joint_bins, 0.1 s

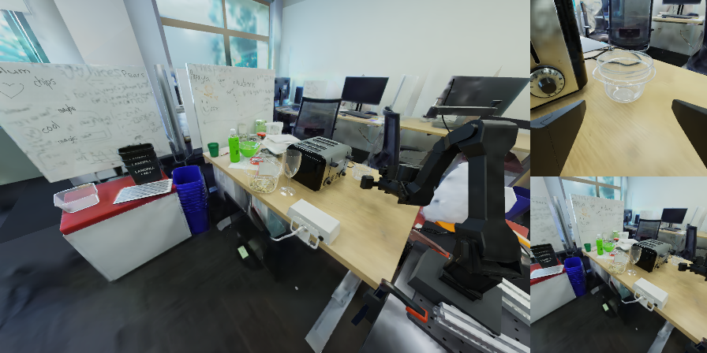R joints -45 127 36 74 -7 -2, 347 -311 64, 77 -58 -28, -60 -80 0, 85. Camera 140 520 476, 67 -52 -53, -60 -80 2

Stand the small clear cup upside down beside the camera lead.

129 139 136 135 128 128 255
